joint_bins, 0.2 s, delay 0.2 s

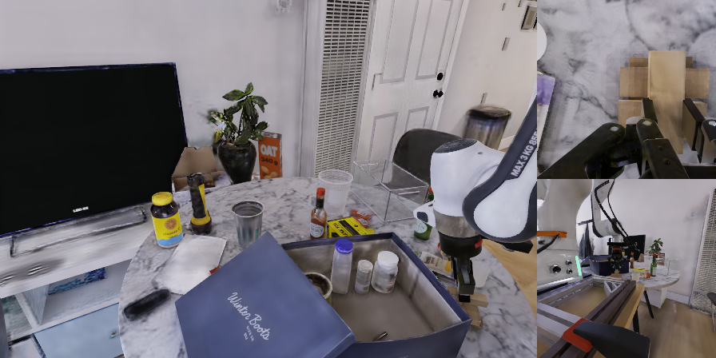R joints 13 14 -21 -157 -8 158 -25, 309 -69 62, -26 -11 -96, -42 91 1, 25. Camera 254 579 577, 65 -62 -43, -69 -72 0

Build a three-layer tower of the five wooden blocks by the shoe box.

128 131 129 128 129 130 127 1
